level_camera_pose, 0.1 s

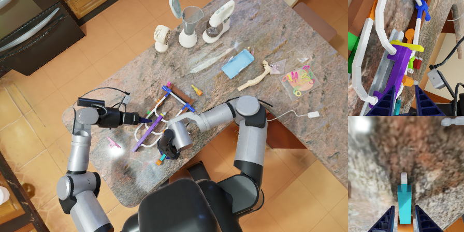R -49 942 -45, -22 93 -28, 79 0 -61, 27. L -120 854 123, 80 59 6, 60 -80 -4, 27. Camera 960, 0 99 17, 100 0 0
R488736239478593472579500439027 L470713281580559506560420496027

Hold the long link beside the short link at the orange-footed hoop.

R487737238478593472579500439028
